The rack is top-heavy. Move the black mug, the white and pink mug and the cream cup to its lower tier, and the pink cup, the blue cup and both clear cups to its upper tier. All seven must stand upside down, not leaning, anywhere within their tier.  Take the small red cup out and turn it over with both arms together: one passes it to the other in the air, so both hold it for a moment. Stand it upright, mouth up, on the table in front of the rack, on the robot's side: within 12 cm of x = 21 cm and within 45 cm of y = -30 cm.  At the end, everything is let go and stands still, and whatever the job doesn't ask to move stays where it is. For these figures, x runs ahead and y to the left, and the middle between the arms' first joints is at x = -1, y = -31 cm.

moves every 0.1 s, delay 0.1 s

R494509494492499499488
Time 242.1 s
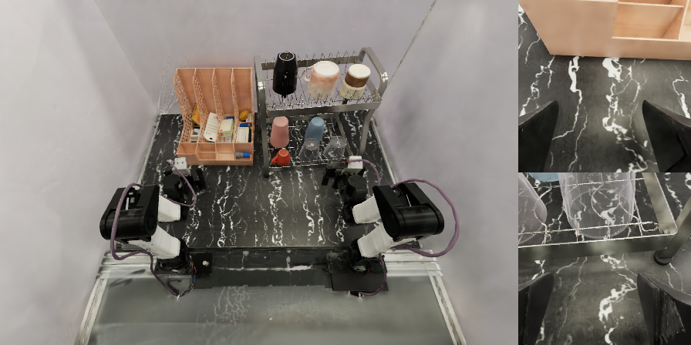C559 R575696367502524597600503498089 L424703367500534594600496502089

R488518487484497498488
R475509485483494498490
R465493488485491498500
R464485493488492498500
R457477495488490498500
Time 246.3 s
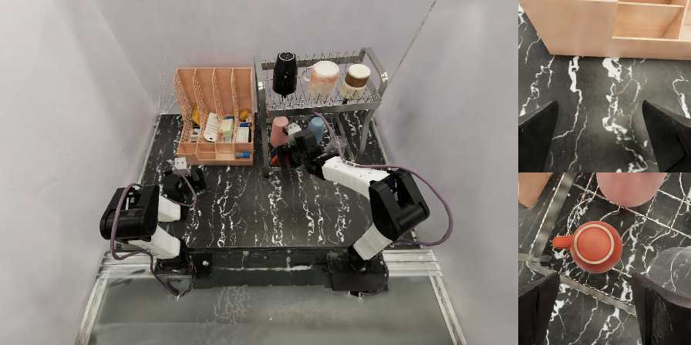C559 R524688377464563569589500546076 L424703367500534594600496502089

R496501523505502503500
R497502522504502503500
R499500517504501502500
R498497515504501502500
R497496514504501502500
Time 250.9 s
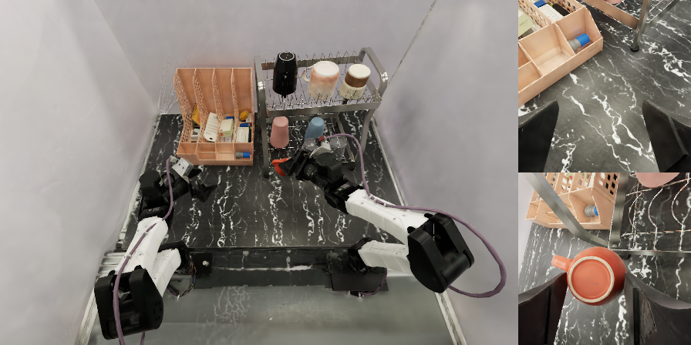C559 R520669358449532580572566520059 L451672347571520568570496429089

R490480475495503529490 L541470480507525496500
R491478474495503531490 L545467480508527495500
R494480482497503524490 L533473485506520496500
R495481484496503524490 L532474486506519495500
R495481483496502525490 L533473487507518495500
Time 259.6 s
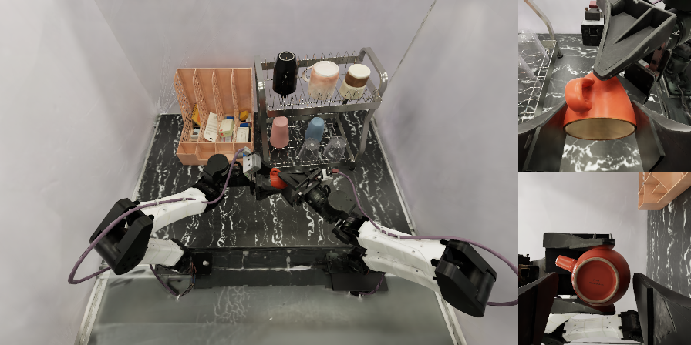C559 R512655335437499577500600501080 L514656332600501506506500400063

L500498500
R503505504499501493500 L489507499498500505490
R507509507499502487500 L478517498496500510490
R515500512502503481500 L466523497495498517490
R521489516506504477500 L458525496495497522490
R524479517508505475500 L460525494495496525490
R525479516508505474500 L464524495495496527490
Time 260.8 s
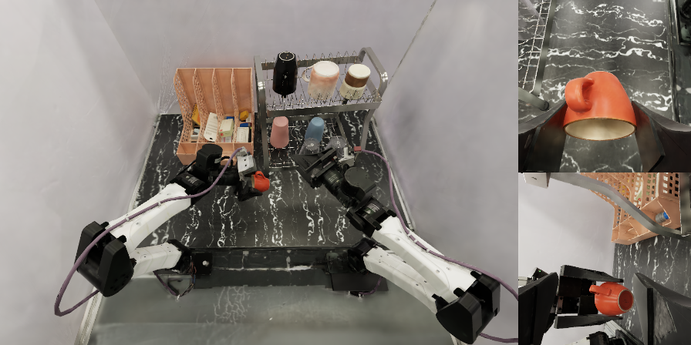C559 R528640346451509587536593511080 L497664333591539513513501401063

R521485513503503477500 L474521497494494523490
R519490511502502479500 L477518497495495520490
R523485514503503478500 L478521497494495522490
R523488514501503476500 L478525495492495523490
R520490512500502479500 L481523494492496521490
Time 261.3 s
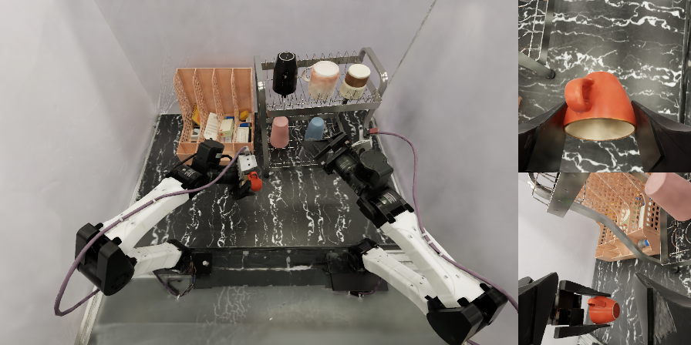C559 R537631351458512590555583514080 L490667335580557518519503402063

R522484513501502479500 L481523493492496522490
R523485513501502477500 L479523493492496523490
R520489511500502479500 L481520494493496520490
R522483512501502478500 L480521494493496521490
R525484512500502477500 L478523494492495522490
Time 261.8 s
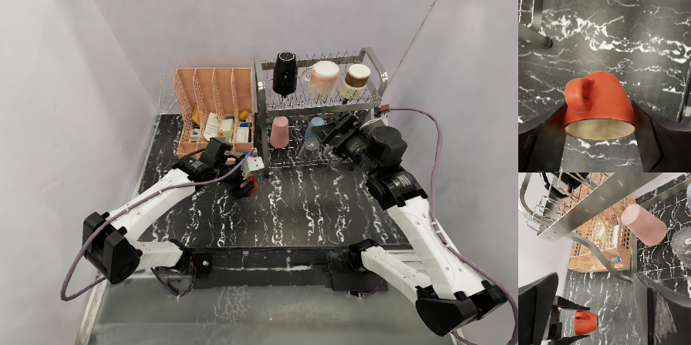C559 R545623358467518593572569512080 L486672335565574518523503403063

R523486512499502480500 L481519494493496520490
R525484513499502478500 L481521494492496521490
R524486512497502477500 L479523493492495523490
R521487509497501480500 L481519493492496520490
R525483512497502479500 L480522493492495521490
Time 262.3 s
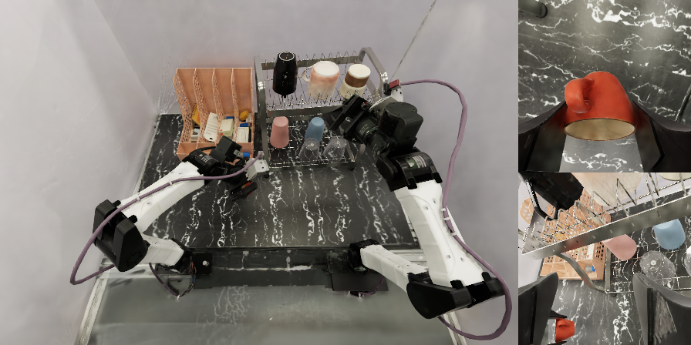C559 R554613364476523594586551509080 L483678336548586516525504403063

R527485512496502477500 L478523492491494522490
R524488511496502479500 L480520492492495520490
R525487514496502478500 L480523492491494521490
R526488514495502478500 L479524492491493522490
R526487515496502480500 L481522492491494520490
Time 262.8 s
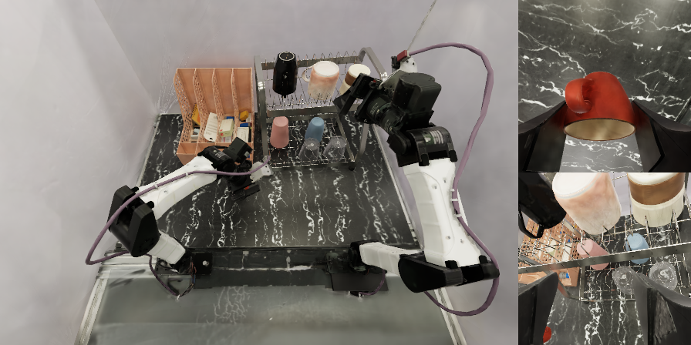C559 R562605370484528595595532507080 L479685337529595513528505404063

R528490521497503480500 L481526492491494520490
R527497523496503480500 L481528491491494520490
R525497523496503481500 L482526492492494519490
R522502524496503484500 L484526491492495517490
R519507519496502487500 L484524491493495514490
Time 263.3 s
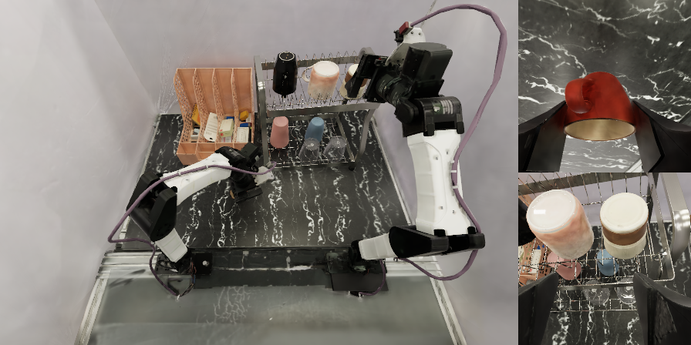C559 R570600381492531595599513504080 L477696338512599507531503405063

R516507515497502489500 L485520491494496512490
R514505513498502491500 L487518491495497511490
R511502510498502493500 L488515491495497509490
R510502508499502494500 L489514489495497508490
R509502507498502495500 L488512488495498507490
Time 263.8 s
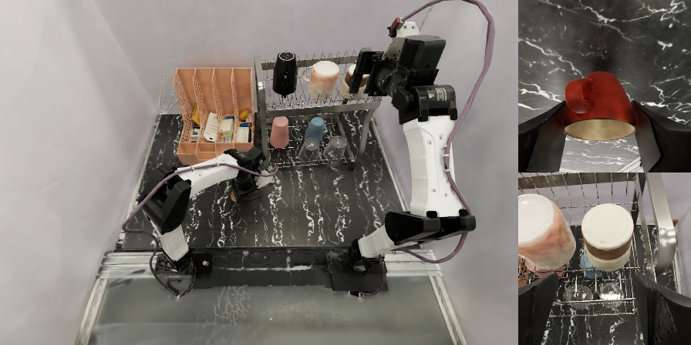C559 R573602387496534594600505503080 L476701338506600505532503405063

R509504507498502495500 L487513487495498508490
R508504508498502496500 L486514486494498508490
R509506508498502496500 L485517484493498509490
R508504506498502496500 L484515484493498508490
R507501503499501497500 L484512484494498508490
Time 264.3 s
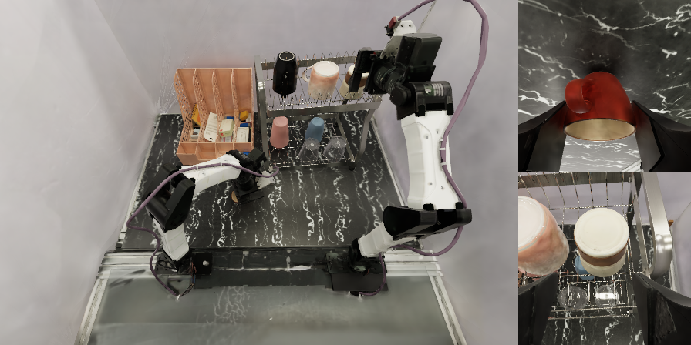C559 R575604389497536593600502502080 L476704339505600504532503405063

R506499502 L485508485495498507490
R505499500 L486507485495498507490
R504499500 L485506485495498507490
R503499499 L485506484494498507490
R503499499 L486506485495498507490
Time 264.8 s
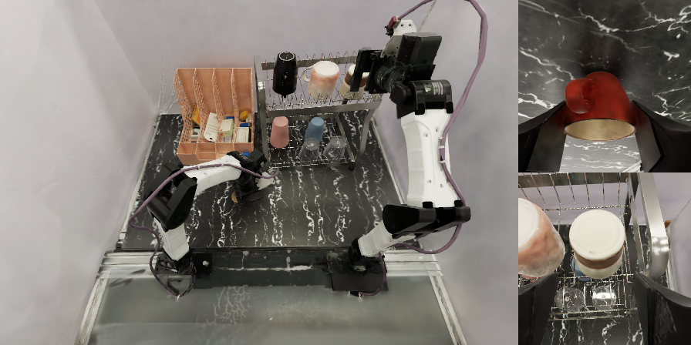C559 R576603390498535594600501502080 L476705339504600505533503406063

R503501499 L486505485494499507490
R502502500 L486505486494499506490
R501502500 L487505487494499506490
L488505487494499505490
L488505487494499505490
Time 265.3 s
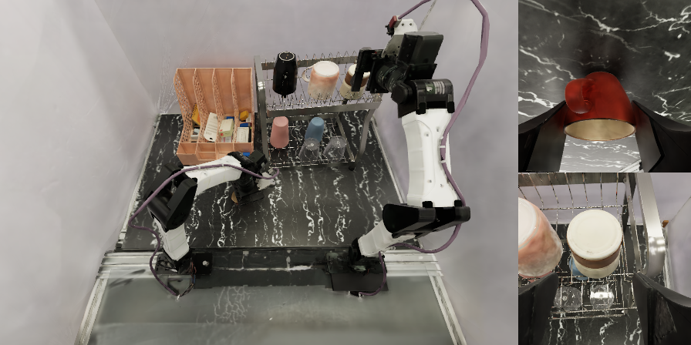C559 R576604390498536593600500502080 L476705338503600505533504406063

L488505487494499505490
L488505487494499505490
L488505488495500505490
L489505488495500505490
L491505490495500504490
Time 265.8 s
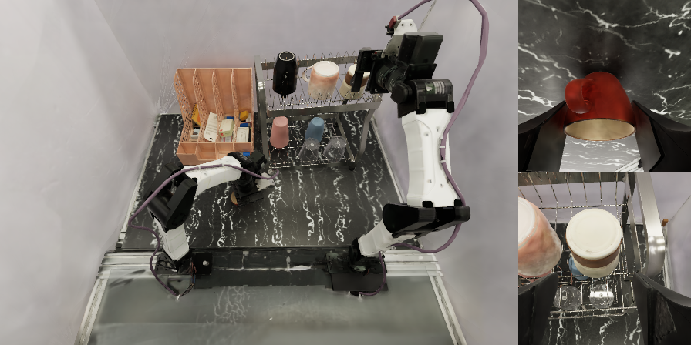C559 R576604390499536593600500501080 L475705338502600504533503406063

L492505490495500503490
L493505491496500503490
L494504493497500503490
L495504494497500502490
L495504494497500502490
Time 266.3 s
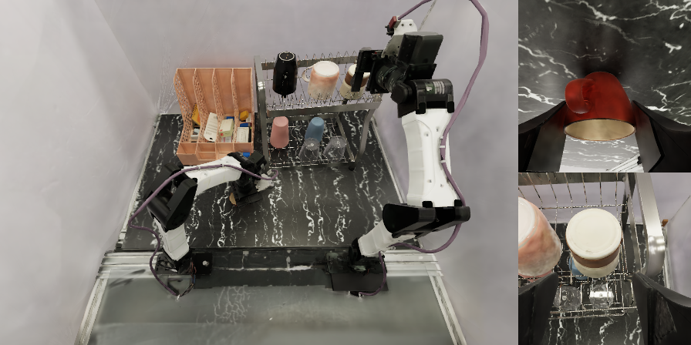C559 R576604390499536593600500501080 L474705337500600503533503406063

L496504495497500502490
L496504495497500502490
L496504495
L497504496
L498504496
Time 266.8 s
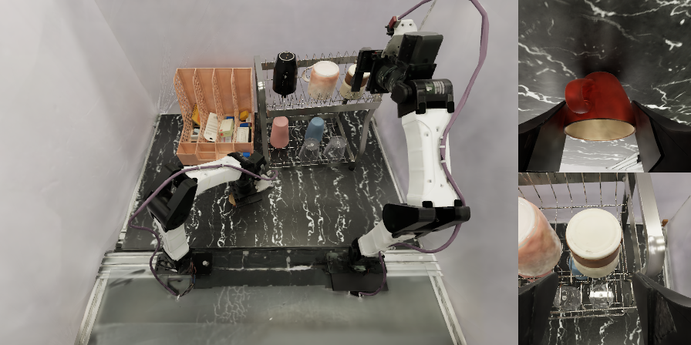C559 R576604390499536593600500501080 L473705336499600503533503406063

L498504496
L499504497
L499504497
L499504497498500500526
L499504497498500500526
L499504497498500500525
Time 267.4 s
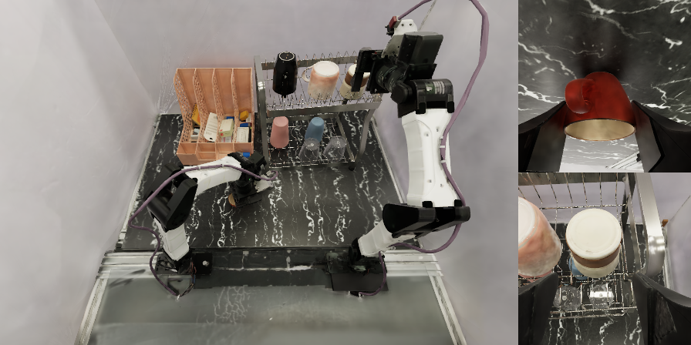C559 R576604390499536593600500501080 L472707334496600500533501406085

L505497504
L510492509504500495500
L510492510505500495500
L510492509505500496500
R494500505 L505484508503499496500
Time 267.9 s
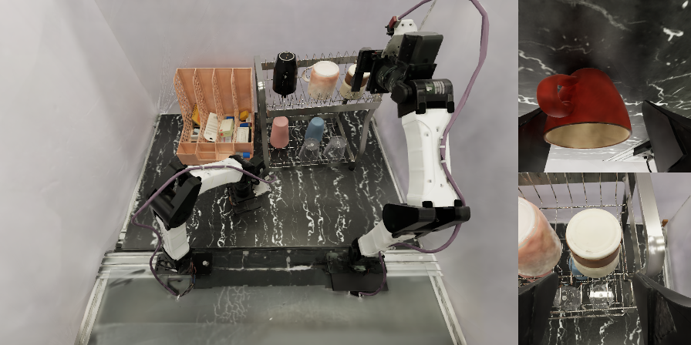C559 R576604390499536593600500501080 L470708333494600496533498406089

R488500510500498500500 L500476506501498496500
R488502517 L493464503500498495500
R488507522 L486456498499499495500
R492510520 L484459496499500496500
R494509519 L479462495500502495500
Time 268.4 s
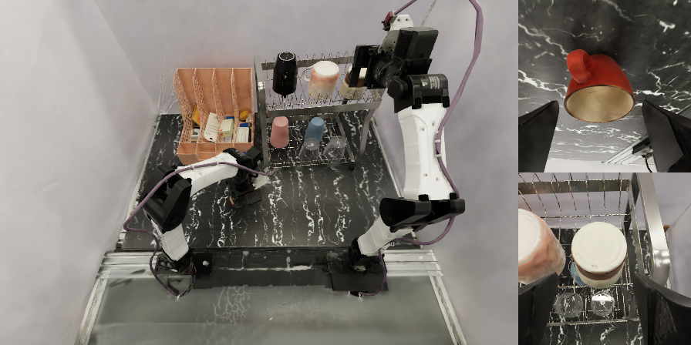C559 R575603395498536593600499502080 L471697335502600500536499407089

R495506517 L475469495500503495500
R494504516 L472474495500503495500
R494505514 L473480495501503495500
R495506513 L475488493500503496500
R495505511 L478495491498503497500
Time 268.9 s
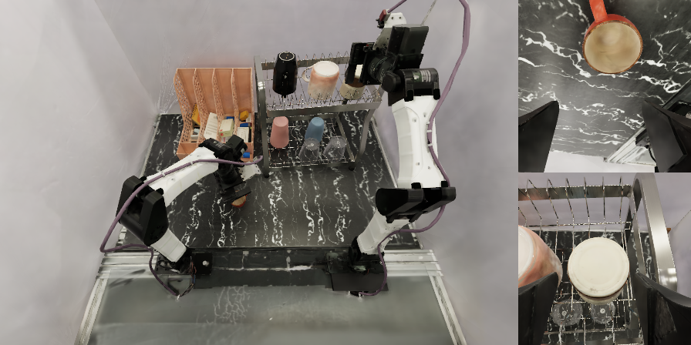C559 R575605401498536593600499502080 L463685337511599505537500407089

R495504509 L481498492498503498500
R495503507 L485500493498503499500
R497503506 L487501493498503499500
R499504506 L487501493499503500500
R501504507500500500500 L487501493
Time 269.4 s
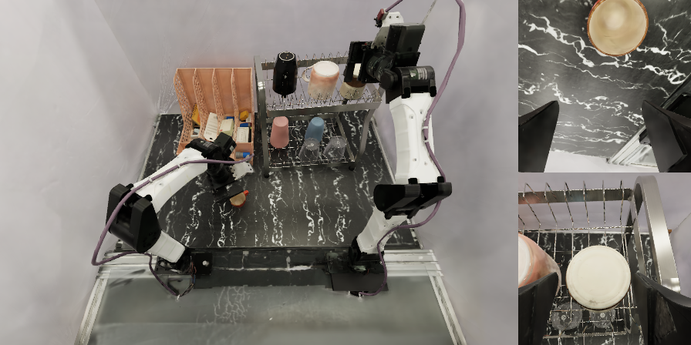C559 R575605403498536593600499502080 L459684336514599505536500407089

R503505508499501500500 L486500493500503501500
R502504507 L489501494
R501503506 L490502494
R501504503 L493504494
R501504501 L493505494
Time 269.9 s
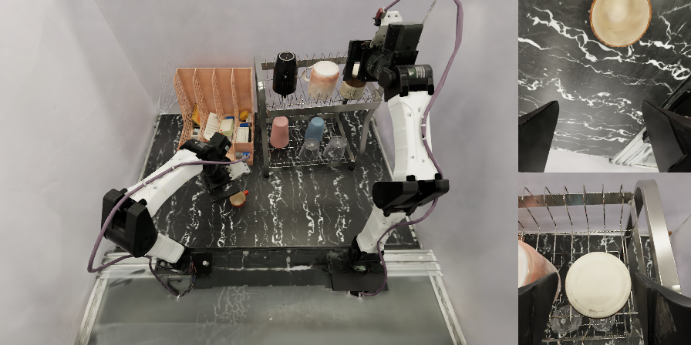C559 R575606404498536593600499502080 L457683336515599507535501406089

R501504501 L494505494
R501506501 L494505494
R501506501 L495503495
R501506501 L496501497
R501505501 L498500498
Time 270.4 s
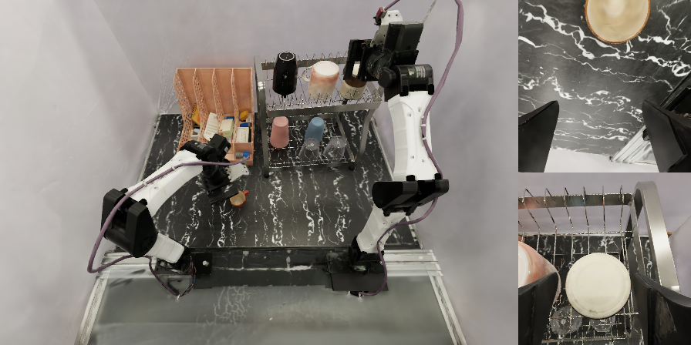C559 R575605405499535594600499502080 L456684335514599505534500406089

R500505501
R501504500
R501502499
hold
hold
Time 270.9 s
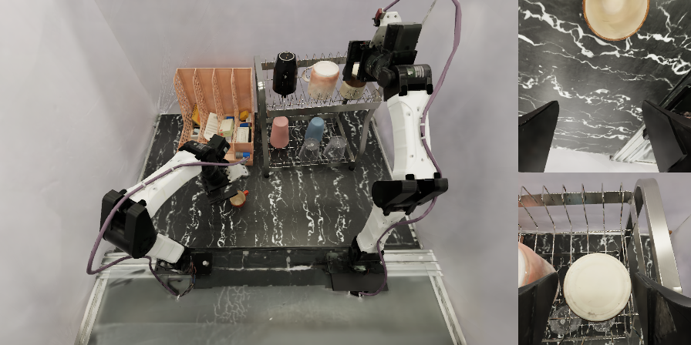C559 R575606405499536593600499502080 L455684335514599505534500406089

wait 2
R500500499500500500460
R500500499500500500460
R499500499500500500460
R499500500500500500460
R499500499500500500460
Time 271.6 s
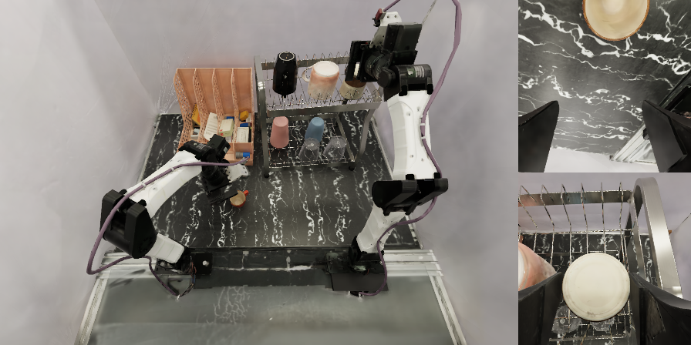C559 R575606405499536593600499501068 L455684335514599505534500406089

R500500500500500500460
R499491499502500500490
R500483498
R498468497508499500490
R497455498513499500490
R497446497519497500490
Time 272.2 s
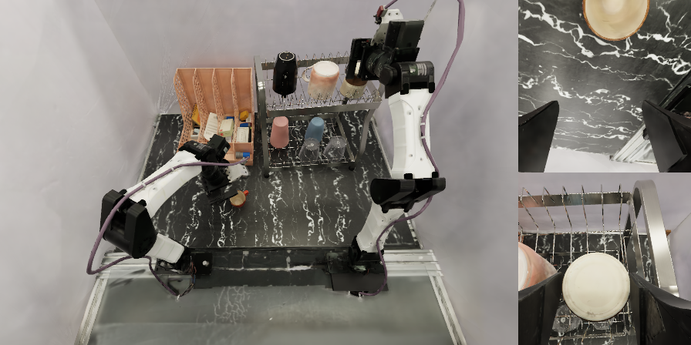C559 R575604405499536593600499501068 L455684335514599505534500406089

R497435495524496500490
R501428493526495499490
R503419488529494498490
R503427487526495498490
R497428474524494498490
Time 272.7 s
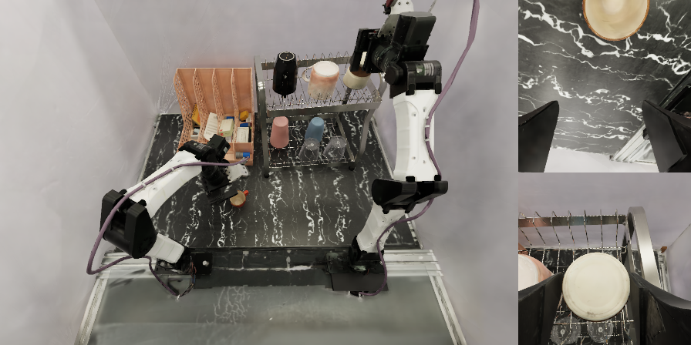C559 R577594405498524597600499503068 L455684335514599505534500406089

R491429462522494498490
R484439452519493498490
R481448447516493498490
R480459451514493499490
R477469454511493499490
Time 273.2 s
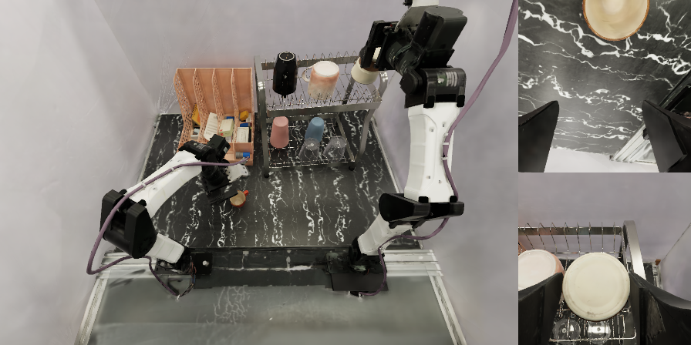C559 R575582390495513599600498506068 L455684335514599505534500406089

R478480457509494499490
R482485466507496499490
R483490466507496499490
R484491466508497499490
R483499462506497499490
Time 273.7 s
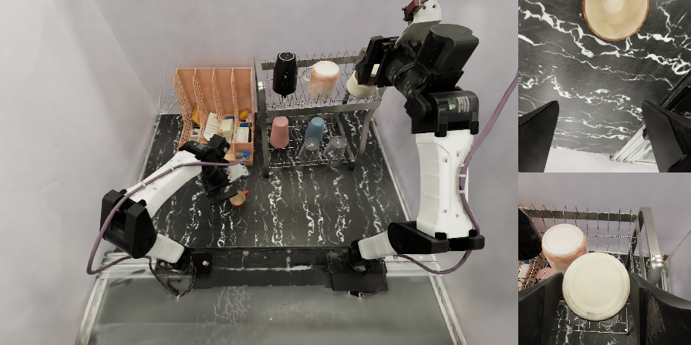C559 R568585376489515598599497511068 L455684335514599505534500406089

R480500464507497500490
R479500469509497500490
R481502476510498501490
R480507484511497502490
R479509490512497503490
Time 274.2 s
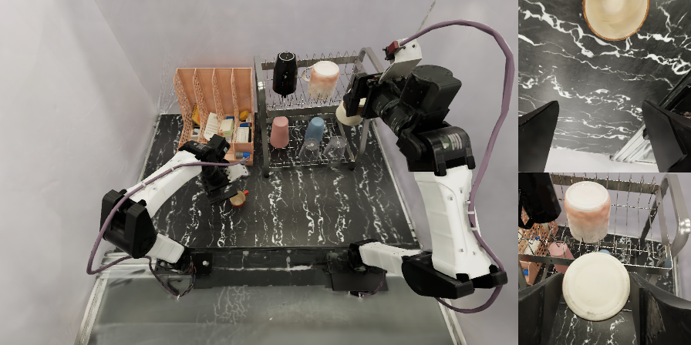C559 R560597362484519597598495517068 L455684335514599505534500406089

R477509493512497503490
R475507498513496504490
R475505503514496505490
R475506506514497506490
R481495506514498506490
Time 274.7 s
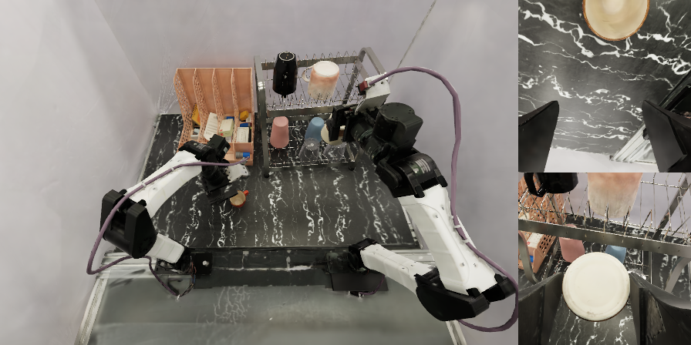C559 R552614360479519596597494523068 L455684335514599505534500406089

R480493508514497507490
R480493511515497507490
R476501512514496507490
R479495509513496507490
R478494512513496507490
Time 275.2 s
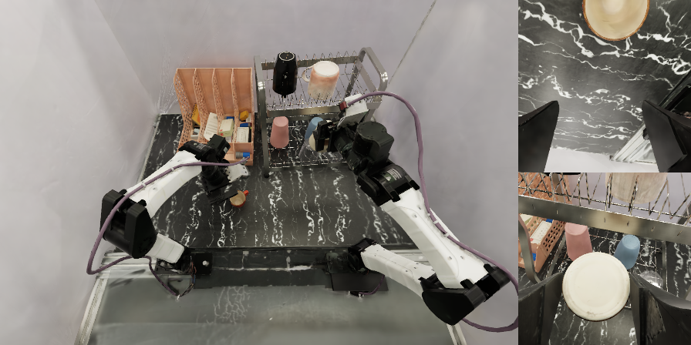C559 R545627362475516595596494527068 L455684335514599505534500406089

R477494515514496507490
R472503518514495507490
R476500515511496506490
R476499516512496506490
R476494517513496506490
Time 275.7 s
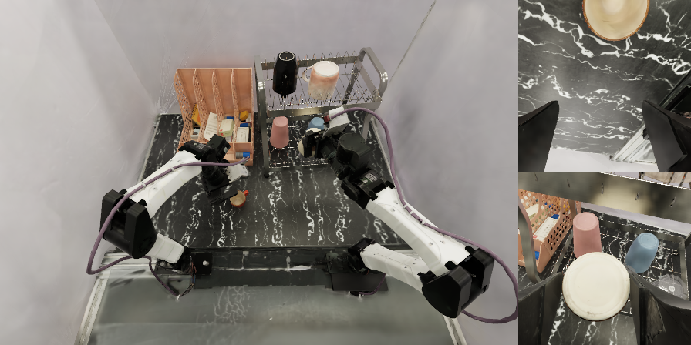C559 R539637366471514595595494530068 L455684335514599505534500406089

R472500519514495507490
R476498516512496505490
R476500515511495505490
R476497516512494505490
R473501518512493506490
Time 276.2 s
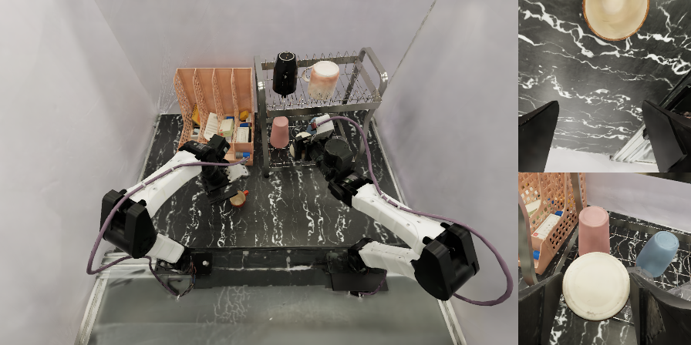C559 R533648372469511594595495532068 L455684335514599505534500406089

R475501515510493504490
R475505514508493504490
R475503514508493504490
R473507516507493504490
R476507513506493503490
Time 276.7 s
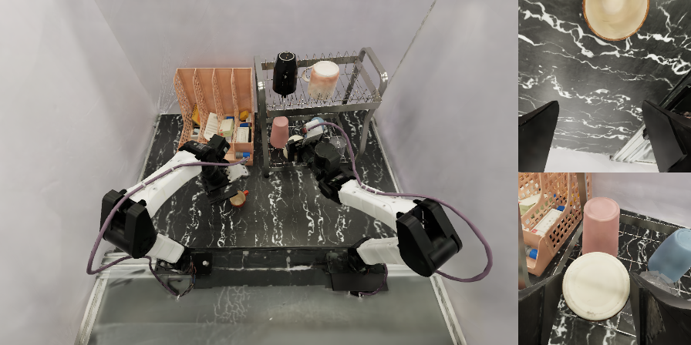C559 R528660378466513593593495535068 L455684335514599505534500406089

R477510511502493502490
R477510511500492502490
R476513512498492502490
R477507512499493502490
R478500513498494503490
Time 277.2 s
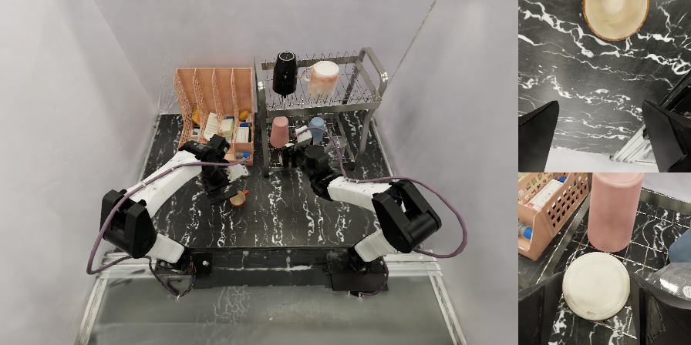C559 R524677380462526589591494540068 L455684335514599505534500406089

R479494513498495503490
R481497511497495502490
R482499510494495501490
R483501508492495500490
R484497508491495500490
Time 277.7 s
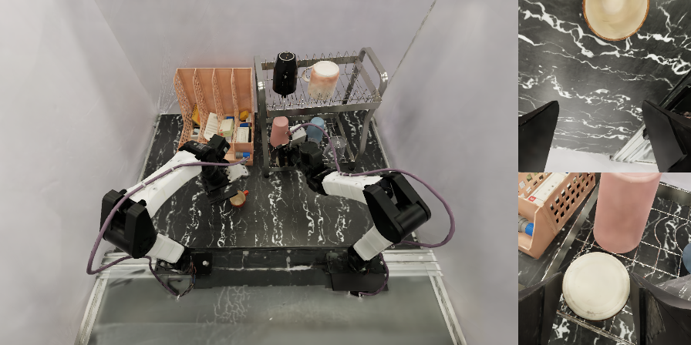C559 R520678383460530587590496543068 L455684335514599505534500406089

R485492509492496500490
R487494508494496501490
R490497507497497501490
R492500507499498502490
R493501507
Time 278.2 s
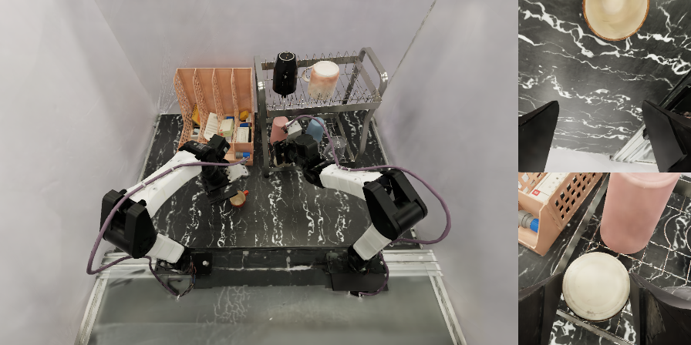C559 R518678384459537583589498545068 L455684335514599505534500406089

R493501507
R493501506
R493501505
R494500505
R494500504
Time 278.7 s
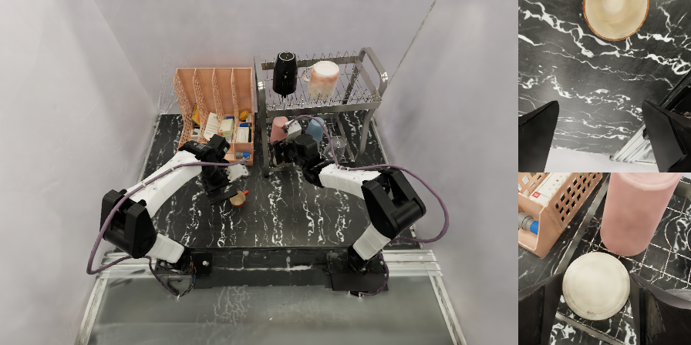C559 R517678385458536583589499545068 L455684335514599505534500406089

R496500502
R498500500
hold
hold
R499500499500499500518
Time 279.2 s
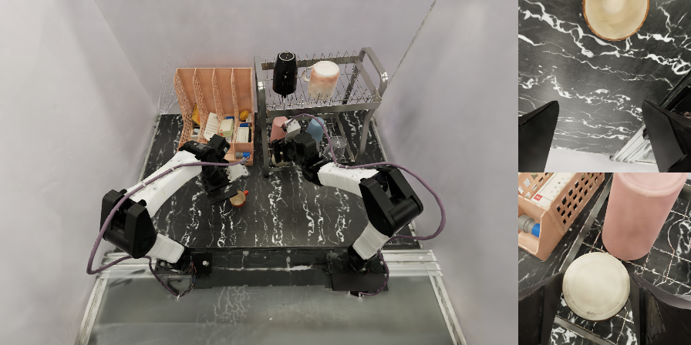C559 R517678386457536583589499546068 L455684335514599505534500406089

R499500499500499500518
R499500499500499500517
R500498500
R501496501
R501495502
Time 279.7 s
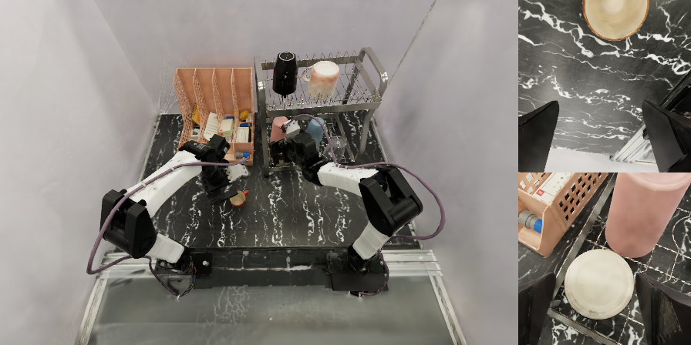C559 R516679385456537582588500547085 L455684335514599505534500406089

R501495502
R504493497
R506490493
R510487486
R514486479502502501500
R523489469501504500500
R529493464500506499500
R528499470499507499500
R532499473499509499500
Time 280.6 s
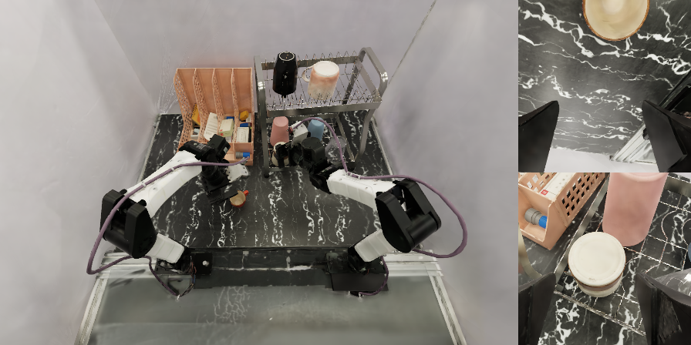C559 R523673376458534584589500545085 L455684335514599505534500406089

R537501475500511499500
R542504474499512499500
R547501481500513499500
R551498490501514500500
R551501495500513500500
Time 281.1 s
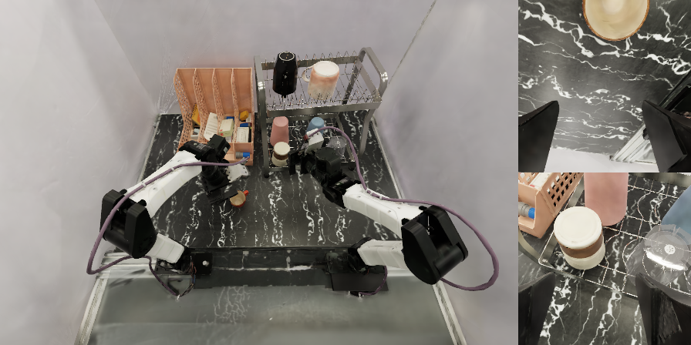C559 R536669369467530589594500534085 L455684335514599505534500406089

R551506498499512499500
R549507500499511499500
R546507502499510499500
R545508503499509499500
R543507505500509499500
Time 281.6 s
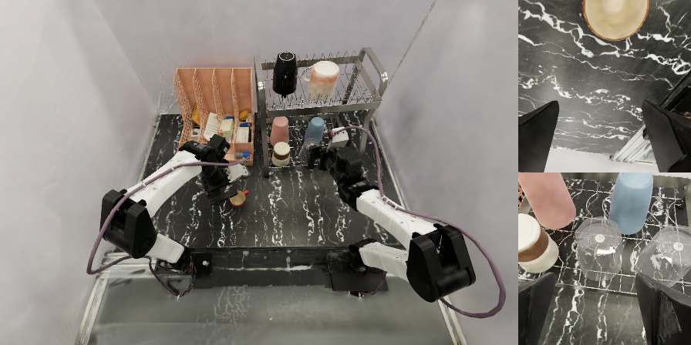C559 R556667372484528595599501517085 L455684335514599505534500406089

R540507505500508498500
R526507502500504498500
R520506502500503498500
R517507503500502498500
R518507504500503498500
